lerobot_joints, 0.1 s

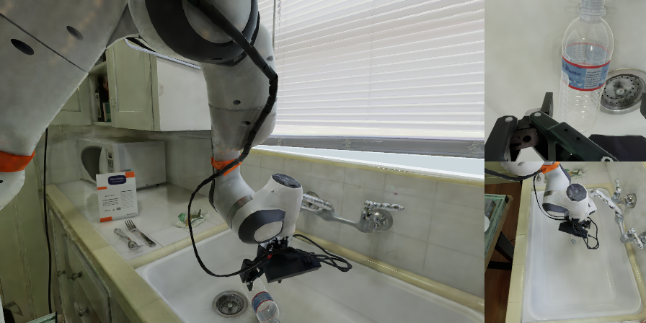R joints -21 37 25 -129 3 169 -79, 544 91 104, 9 27 -96, -96 28 -1, 84. Camera 130 -351 567, 59 79 -18, 80 -60 1
{"j1.pos": -20.9, "j2.pos": 37.3, "j3.pos": 24.5, "j4.pos": -128.7, "j5.pos": 3.1, "j6.pos": 168.7, "j7.pos": -79.5, "grip.pos": 100}

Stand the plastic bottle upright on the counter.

{"j1.pos": -21.3, "j2.pos": 39.2, "j3.pos": 24.5, "j4.pos": -126.6, "j5.pos": 2.8, "j6.pos": 167.4, "j7.pos": -80.7, "grip.pos": 99}
